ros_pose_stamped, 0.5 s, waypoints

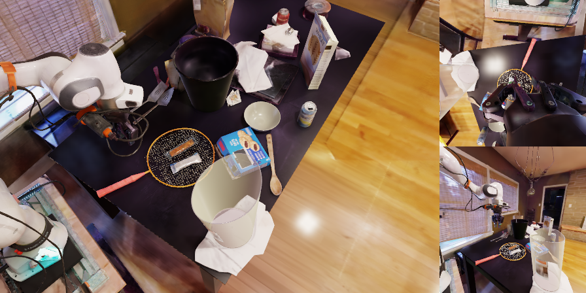R 405 -33 324, -8 -7 -99, -11 99 -6, 44. Camera 236 -654 1174, 37 38 -85, 72 -69 0
pose: {position: {x: 0.4052, y: -0.0327, z: 0.3240}, orientation: {x: 0.051, y: -0.997, z: 0.033, w: 0.041}}
gripper: {position: 0.0442}

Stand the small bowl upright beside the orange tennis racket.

pose: {position: {x: 0.6063, y: -0.0730, z: 0.2437}, orientation: {x: 0.270, y: -0.953, z: 0.131, w: -0.044}}
gripper: {position: 0.0449}
